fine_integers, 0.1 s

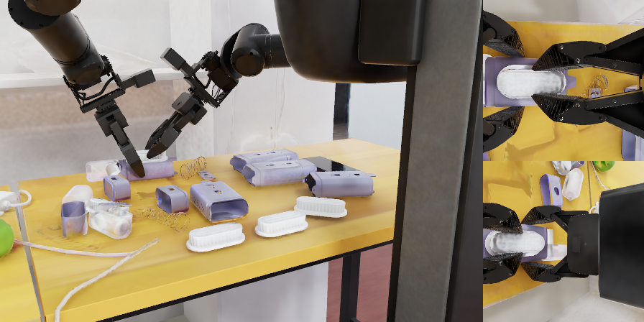R 493 178 59, 9 70 -71, 99 -13 0, 28. L 497 202 14, -5 -41 -91, -99 13 0, 74. Camera -528 491 309, 85 -46 -25, -48 -88 0
49318,17799,5877,-18854,-16629,-7831,2773,49738,20207,1417,18413,-21050,3966,7442

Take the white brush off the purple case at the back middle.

49317,17448,5875,-18867,-16616,-7847,1414,49613,20084,1431,18376,-21023,3953,6400
